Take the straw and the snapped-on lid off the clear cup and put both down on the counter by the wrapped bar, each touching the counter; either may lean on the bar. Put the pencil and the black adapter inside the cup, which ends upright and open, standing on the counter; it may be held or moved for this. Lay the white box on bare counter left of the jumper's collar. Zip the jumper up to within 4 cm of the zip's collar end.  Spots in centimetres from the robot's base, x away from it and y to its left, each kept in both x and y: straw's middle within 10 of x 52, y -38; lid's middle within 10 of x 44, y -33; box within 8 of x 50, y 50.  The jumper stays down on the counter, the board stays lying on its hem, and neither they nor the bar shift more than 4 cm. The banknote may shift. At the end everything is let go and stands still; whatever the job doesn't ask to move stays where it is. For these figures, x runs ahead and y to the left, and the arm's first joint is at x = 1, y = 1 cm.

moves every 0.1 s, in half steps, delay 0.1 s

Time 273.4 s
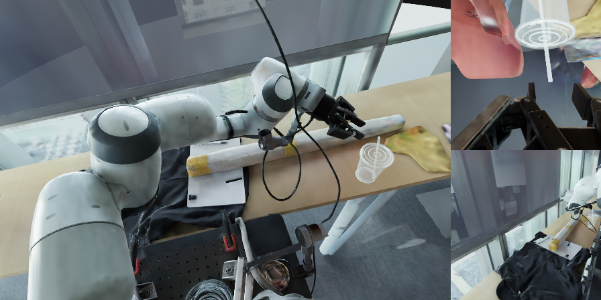C552 R580652377581549469536500593045e446586315

R493506498
R494506500
R496506498
R499504499
hold
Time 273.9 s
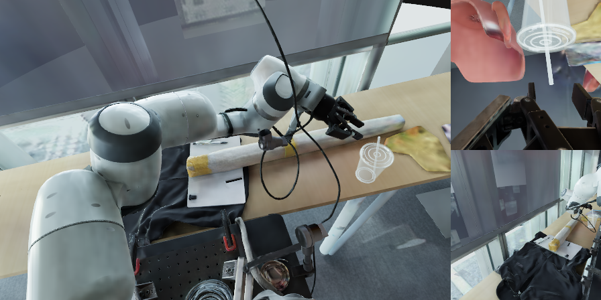C552 R579653377580552469537500593045e447584316

hold
hold
hold
R501496499
hold
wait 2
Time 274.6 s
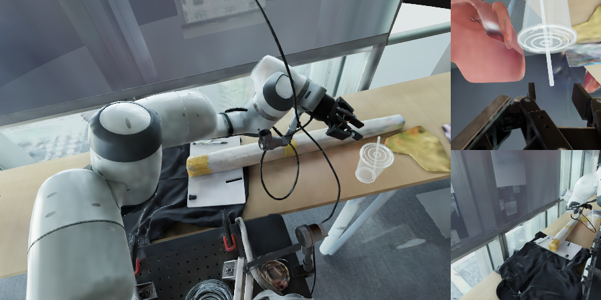C552 R579653376580552468537501593045e447584316

hold
R517508500494502503500
R533518499486504505500
R552530494489504505500
R565540490491502503500e579512508
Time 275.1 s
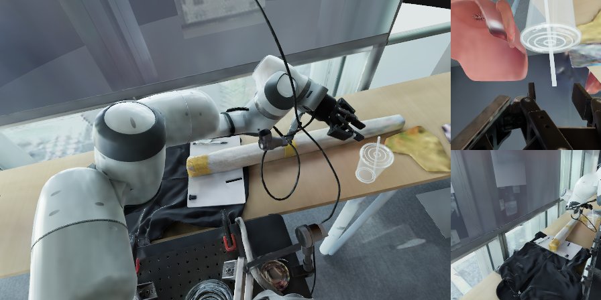C552 R581654375578552465538504592045e450584316

R563542487e568510505
R551542487
R535534497
R524528502
R520524503
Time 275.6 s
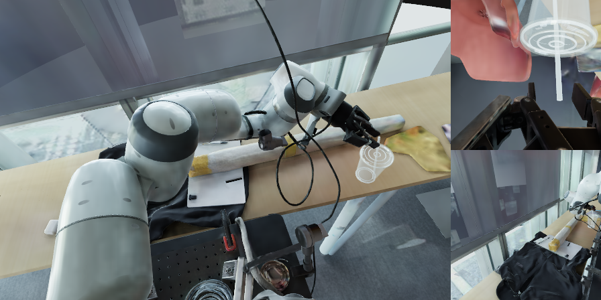C552 R591659372577551462539509592045e460585317

R518524502e523496501
R514522500e518496499
R510520502
R504516504
R501512504
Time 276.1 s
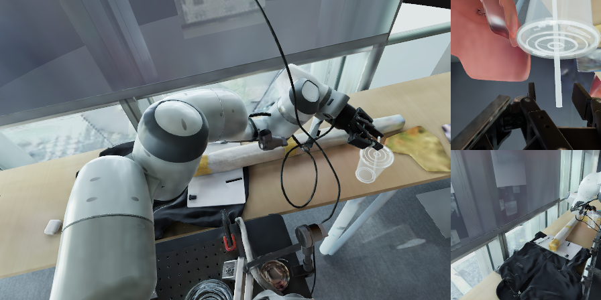C552 R593660371578550462538509592045e463585317

R501514504506498500460
R501514501504500499460
R501514499503500500460
R503508497501500499467
R503504497501500499477
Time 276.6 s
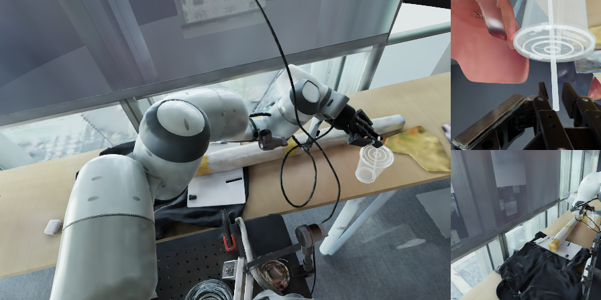C552 R593662372578551464538508592019e464584317

R501500499500500500486
R501500499500500500495
R500500497500500500495
R500500497500500500495
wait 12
R493474504
R488450508
R483408514
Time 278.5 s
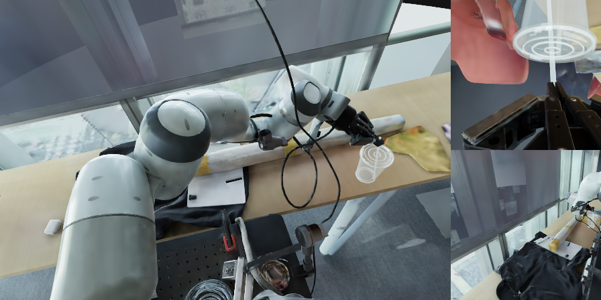C552 R594661372578551464538507592005e463583317

R477376519
R474364516
R471368511496500504495
R474386505496500504495
R477404502494500503495
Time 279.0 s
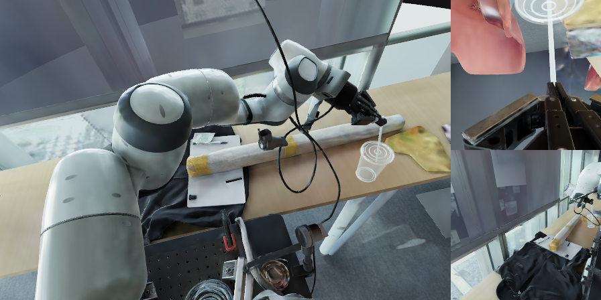C552 R590640377579551466537504593005e459574317

R480416502494502503495
R483420502493502501495
R474426505487496504495
R467430506483490505495
R426456507463468513495
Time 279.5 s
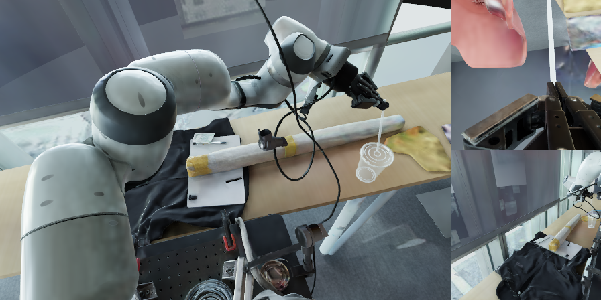C552 R587628378579551466536507593005e453566315

R388480504444450520495
R348502506426430526495
R320520505416418530495
R309528502409412535495
R309528500407410539495
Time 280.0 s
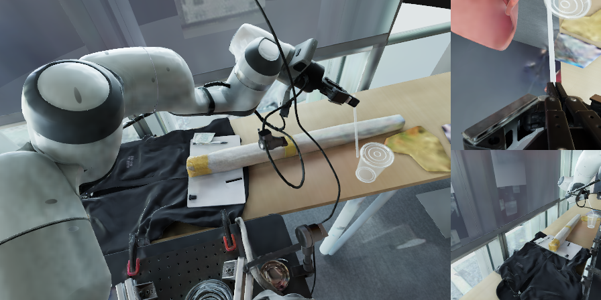C552 R566628381584548475501544590005e439559311

R316524498406410540495
R322518498407412542495
R330522499406410543495
R333528499406408543495
R367538494404402533495
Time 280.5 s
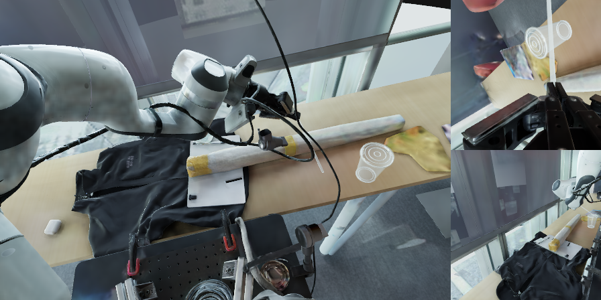C552 R530637382583555491450580533005e424544299

R400546490403398523495
R440558480406394512495
R467568477408390505495
R484578474409388501495
R492584474410388498495
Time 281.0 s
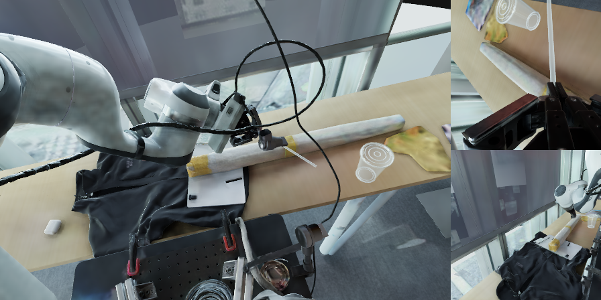C552 R510651379577563508450568446005e425534293

R498584477411390496495
R503584483412388495495
R512580492418392492495
R518576499422398491495
R524580505444424490495
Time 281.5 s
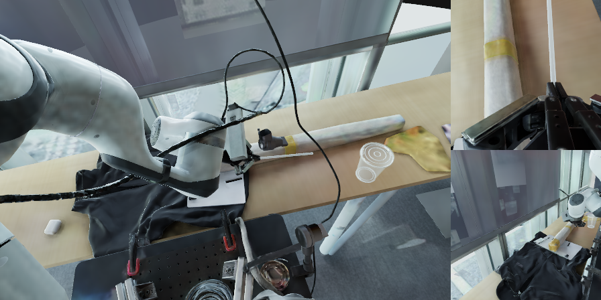C552 R504670371564573522509522403005e428537296

R525586512462446492495
R529598525480470491495
R532612533493482490495
R534606539499490490495e472646546
R537596539504496490495
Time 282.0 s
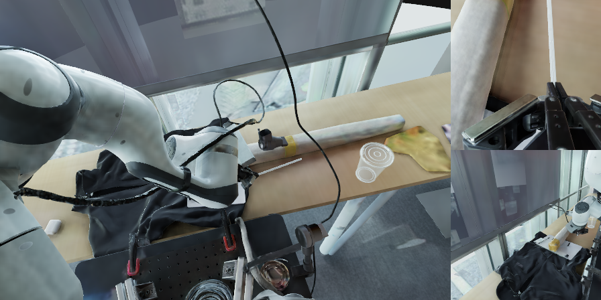C552 R502688366557579522537500407005e428548303

R537572542504498490495
R533552543507498490495
R529534545507500493495
R530524543509502495495
R530514540509502495495
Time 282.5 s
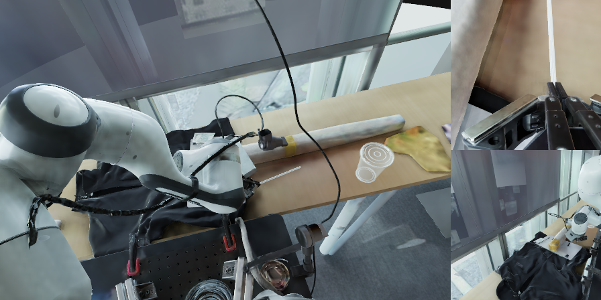C552 R503701367558578523539497408005e424564306

R530506538509502495495
R530502535507502496495
R529498533507502496495
R530498532507502496525
R530498532507502496525
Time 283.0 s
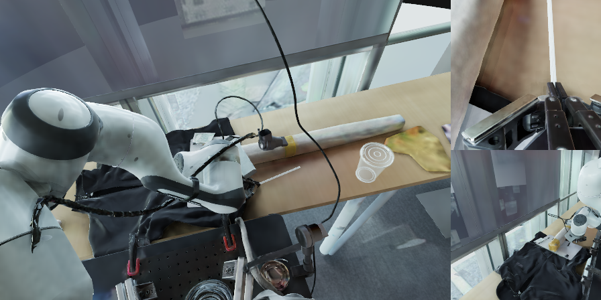C552 R503702367559578523539498408006e424566307

R528498529507502496523
R522498520506502497514
R514500512501500499506
R504500504
hold
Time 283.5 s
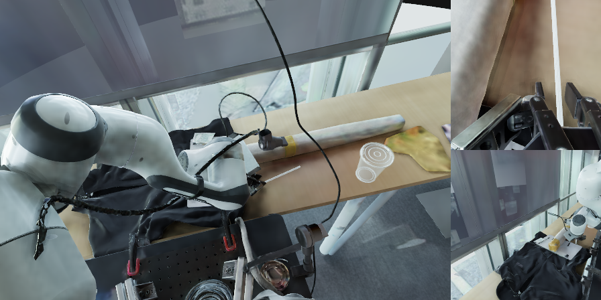C552 R507703371560576525538500408030e425569308

R496496498
R496496496
R496498496
R496498496
R496498496
R496498496
R496496496
R497496497
R499494496
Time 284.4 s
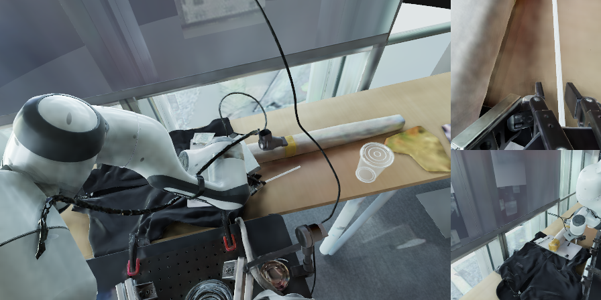C552 R506703372560576525539500408030e425569308

R500494497
R502496496
R503496494
R503498494
R503498497
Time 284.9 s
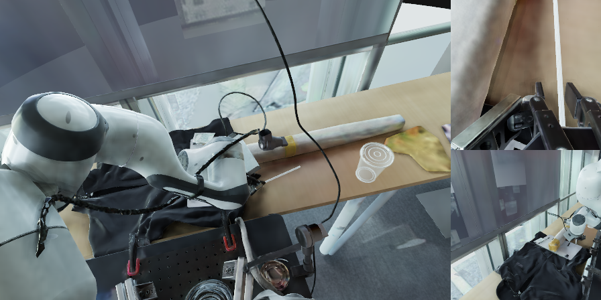C552 R506702372560576525539500408030e425569308

hold
hold
hold
hold
hold
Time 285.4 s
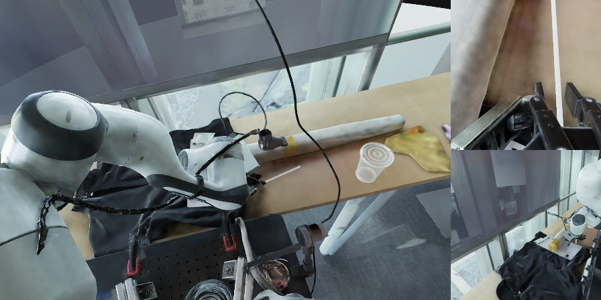C552 R506702371560576525539499408030e426567308

R497480500
R494460500
R491432503500510500530
R487410504501520501530
R483404508501542504526
R480404511501562507518
R481418507498566510509
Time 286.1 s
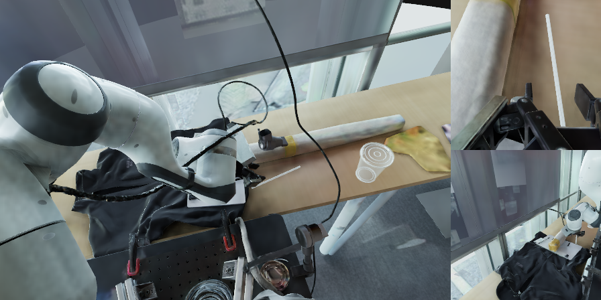C552 R506691374565574519527500404055e433553307

R482434501498562510500
R487462501498546507500
R492486500498534504500
R496510498500520503500
R499522499501512501500
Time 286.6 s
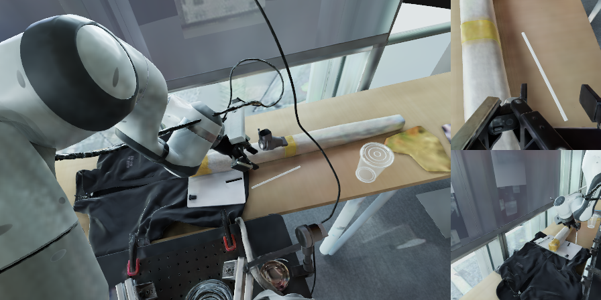C552 R503677375565576497496499400060e445537303

R499526499501508501500
R500526500500506500500
R500524500
R500524503
R501522504
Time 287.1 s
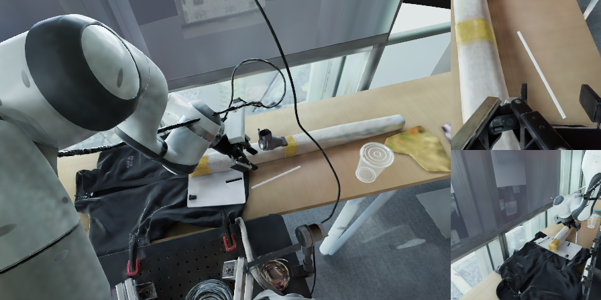C552 R503677375564577495493499400060e446537303

R503520506
R503516506
R503510506
R501502504
hold
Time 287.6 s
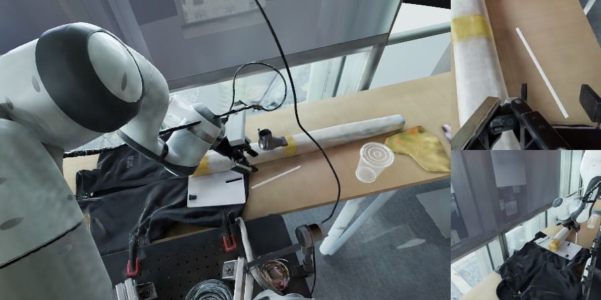C552 R503680375564577494492499400060e445540305

R500494500
R501494499
R500494497
R500494497
R500496497
R499496496
R499498496
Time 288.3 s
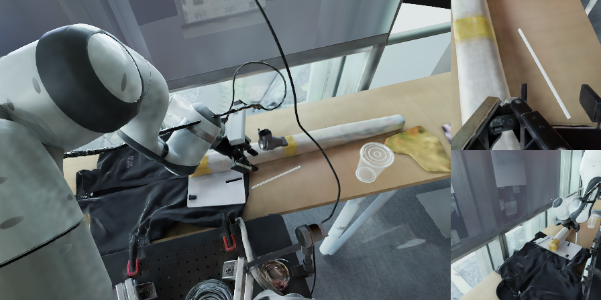C552 R503680376564576494492499400060e445540305

R499498496
R499498496
R499498496
R499500496
R499498496
R497498497
hold
Re472506496
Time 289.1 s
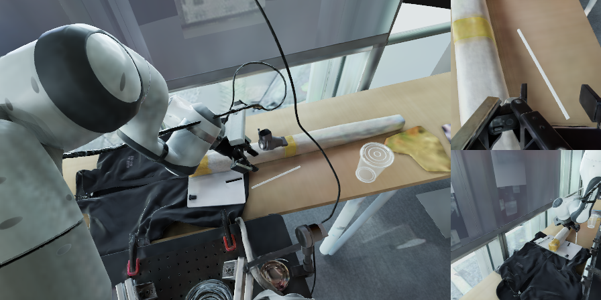C552 R503680375564576494492499400060e444540305

Re444518493
Re420530491
R500506503e407546492
R503512506e405558493
R507514507e407568492
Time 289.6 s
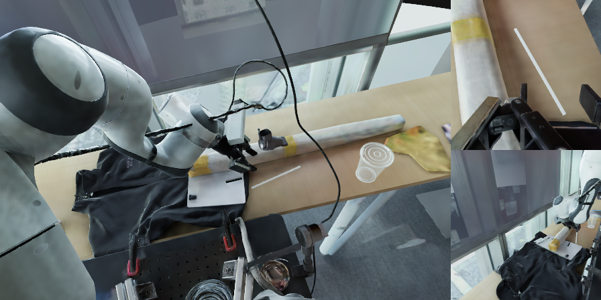C552 R502678374563578494491499400060e435542303

R511510509e411570491
R510504510e414570485
R507498510e420568480
R501496510e423568477
R497496508e428570474
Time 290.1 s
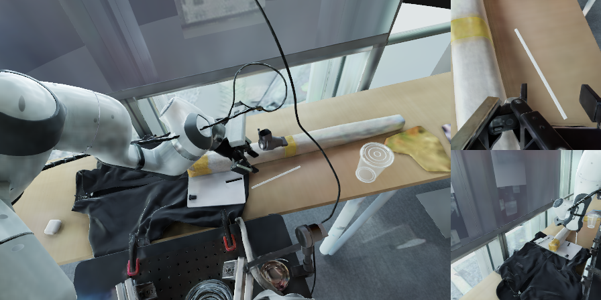C552 R504680374564576494492499400060e419554300

R496498504e433572473
Re437578472
R497502497e441582470
Re446586469
Re451588466
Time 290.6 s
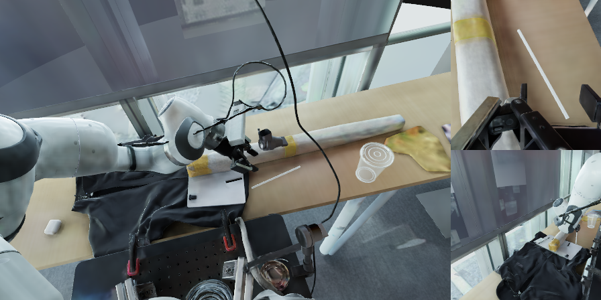C552 R503680375564576495492499400060e407567295

Re456590465
Re461592465
Re470578468
hold
hold
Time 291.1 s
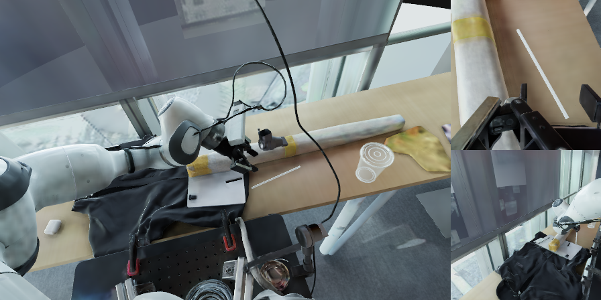C552 R503680375565576494492499400060e400582290

hold
R496498498
R493496498503502506500
R493498498
R493500496
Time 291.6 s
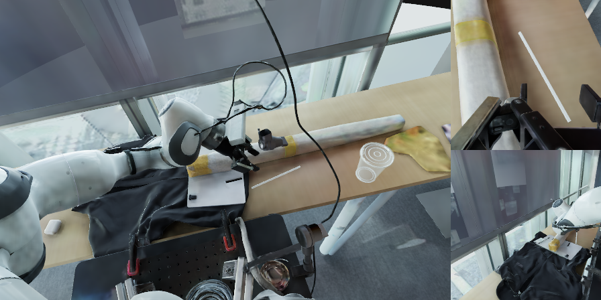C552 R504680376565576495493500400060e399586289

R493502493
R494502494
R494500494
R494500494
R494500494
R496502493
R497502494
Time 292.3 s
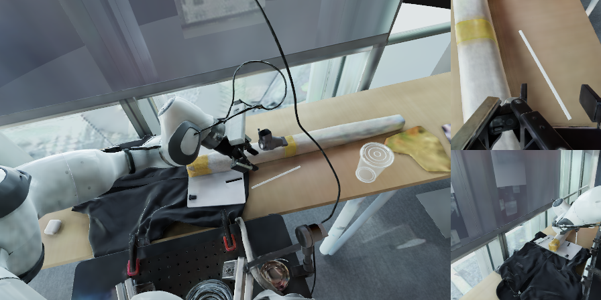C552 R503680376564576495492500400060e399586288

R499502496
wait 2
R503500503
R503500503
R503500503
R503500503
R504498504
R503498503
R503500503
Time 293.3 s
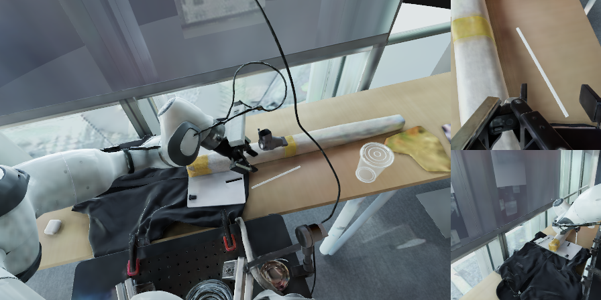C552 R503680375564577495492500400060e399584288

hold
hold
hold
R530496502499502499528
R556492504499504499528
R603486507499508499525
